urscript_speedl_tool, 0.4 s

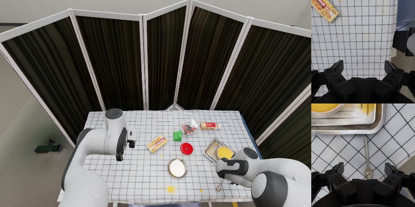R 462 1051 337, -5 100 -3, 68 2 -73, 85. L -165 820 395, -3 100 -1, -3 -1 -100, 85. Camera 1123, 1 74 68, 100 -2 0

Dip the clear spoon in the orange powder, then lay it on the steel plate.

speedl(in_tool([-0.004, 0.019, 0.016, 0.00, 0.00, -0.07]), a=5) # right
rq_move(0) # right
speedl(in_tool([0.000, 0.000, 0.000, 0.00, 0.00, 0.00]), a=5) # left
rq_move(0) # left
